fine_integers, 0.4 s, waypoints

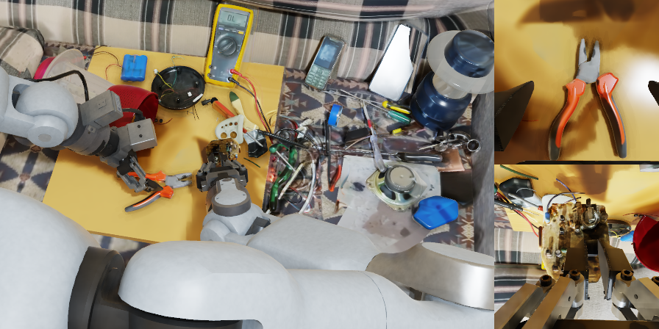R 462 -128 94, 76 28 -58, -32 95 3, 12. L 427 -15 73, 22 -45 -86, -91 -42 -1, 97. Camera -125 -290 1121, 49 8 -87, 17 -99 0
46216,-12781,9412,-3442,21734,2155,1235,42686,-1548,7321,23496,-15124,6492,9746

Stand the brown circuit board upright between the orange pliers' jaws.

44760,-11410,5812,-3740,21651,1942,0,42653,-1480,7249,23449,-15103,6501,9764
